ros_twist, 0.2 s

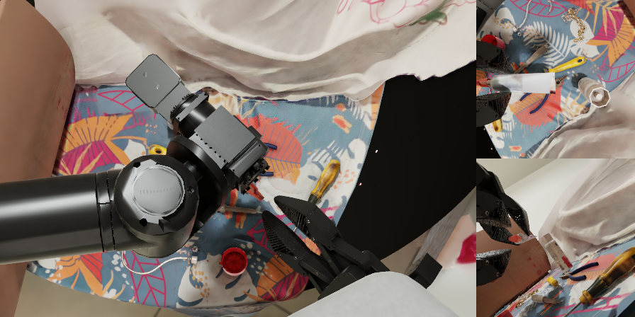R 309 -36 128, 84 55 0, -32 48 -82, 31. L 371 7 135, 12 -7 -99, 54 -83 12, 24. Camera 150 47 1088, 24 -5 -97, -21 -98 0

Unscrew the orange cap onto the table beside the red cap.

right_twist: {linear: {x: 0.077, y: 0.049, z: -0.009}, angular: {x: 0.00, y: 0.00, z: 0.00}}
right_gripper: {position: 0.030}
left_twist: {linear: {x: 0.000, y: 0.000, z: 0.000}, angular: {x: 0.00, y: 0.00, z: 0.00}}
left_gripper: {position: 0.018}
